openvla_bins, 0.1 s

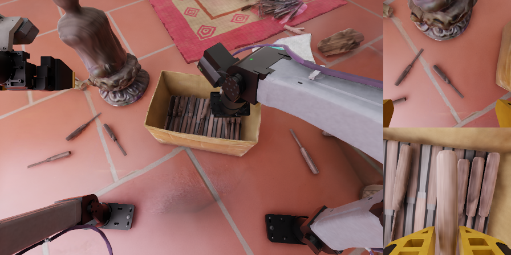R 107 -54 494, 8 11 99, 100 2 -8, 16. L -320 -103 348, 7 -2 100, 100 1 -7, 93. Camera 559, -4 -43 -90

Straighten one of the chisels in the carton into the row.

128 129 131 128 128 129 0 128 128 128 128 128 128 255
